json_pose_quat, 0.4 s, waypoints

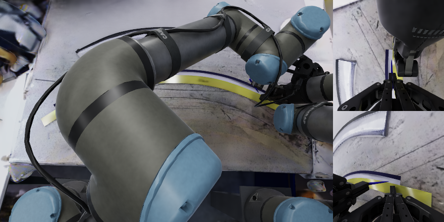R 392 -331 17, 22 45 -87, -38 -78 -50, 0. L 431 -290 60, 1 1 -100, -91 42 0, 5. Camera 75 -4 752, 32 4 -95, 4 -100 -2
{"right": {"position": [0.392, -0.331, 0.017], "rotation": [0.251, -0.941, 0.216, -0.061], "gripper": 0.000}, "left": {"position": [0.431, -0.290, 0.060], "rotation": [0.008, -0.536, 0.844, 0.002], "gripper": 0.005}}

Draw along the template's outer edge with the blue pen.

{"left": {"position": [0.479, -0.137, 0.059], "rotation": [0.063, -0.618, 0.782, 0.049], "gripper": 0.000}}
